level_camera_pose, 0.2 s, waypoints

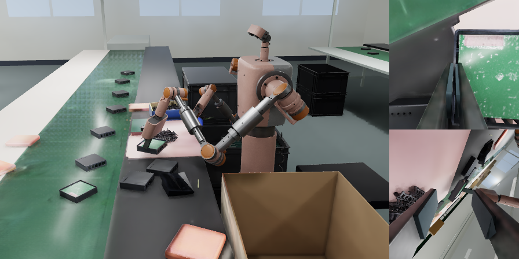R -20 615 1818, -43 42 -80, 32 -76 -57, 40. L -225 646 1550, -39 91 16, 36 -1 93, 2. Camera 729, 0 34 94, 100 0 0
R495654704457542420532424443040 L444661637461591516536499593002

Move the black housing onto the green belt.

R495654705456541420531424443040 L429661627459591505511499599000
